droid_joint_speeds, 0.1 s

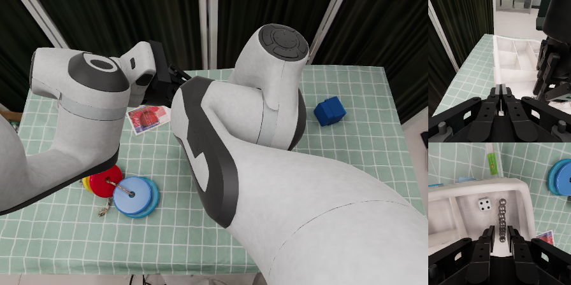R joints -50 -12 72 -137 30 136 122, 458 -33 216, 4 20 -98, -24 95 18, 19. L joints -26 -2 13 -138 -84 136 79, 520 23 263, 29 -78 -56, -94 -35 0, 1. Camera 168 -31 847, 38 3 -93, 9 -100 1

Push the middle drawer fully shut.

[-0.34, -0.40, 0.32, 0.06, 0.45, -0.21, -0.29, 0.78, 0.00, 0.00, 0.00, 0.00, 0.00, 0.00, 0.00, 1.00]
